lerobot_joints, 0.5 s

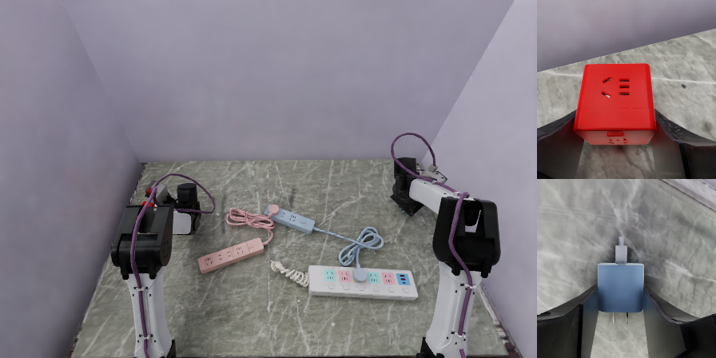R joints -6 129 94 -26 35 47, 500 -432 21, 34 -61 -72, -88 -48 -1, 42. L joints 1 128 67 28 -69 -30, 465 460 33, 30 93 -19, 95 -31 -1, 60. Camera -74 60 823, 66 0 -75, 0 -100 0
{"right_j1.pos": -5.9, "right_j2.pos": 128.6, "right_j3.pos": 93.7, "right_j4.pos": -26.3, "right_j5.pos": 34.9, "right_j6.pos": 46.7, "right_grip.pos": 47, "left_j1.pos": 0.6, "left_j2.pos": 128.1, "left_j3.pos": 67.1, "left_j4.pos": 27.7, "left_j5.pos": -69.0, "left_j6.pos": -30.3, "left_grip.pos": 68}

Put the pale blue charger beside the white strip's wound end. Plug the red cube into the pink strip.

{"right_j1.pos": -5.9, "right_j2.pos": 122.1, "right_j3.pos": 91.4, "right_j4.pos": -26.3, "right_j5.pos": 32.4, "right_j6.pos": 42.5, "right_grip.pos": 0, "left_j1.pos": 1.5, "left_j2.pos": 120.5, "left_j3.pos": 70.6, "left_j4.pos": 9.8, "left_j5.pos": -63.9, "left_j6.pos": -33.5, "left_grip.pos": 21}
